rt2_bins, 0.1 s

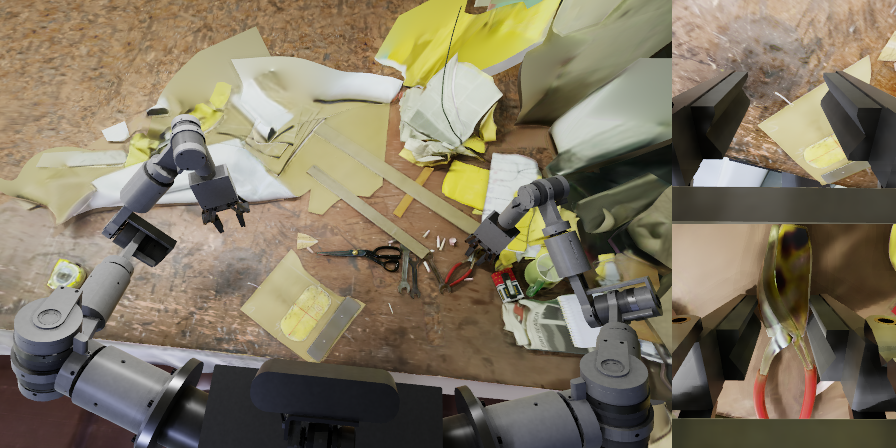R 475 -408 12, -7 6 -100, -67 -75 0, 29. L 424 300 195, -15 -10 -98, 39 -92 3, 46. Camera -42 -5 1257, 42 2 -91, 10 -100 2

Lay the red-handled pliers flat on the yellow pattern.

0 127 131 133 127 126 129 195 128 128 128 128 128 128 101
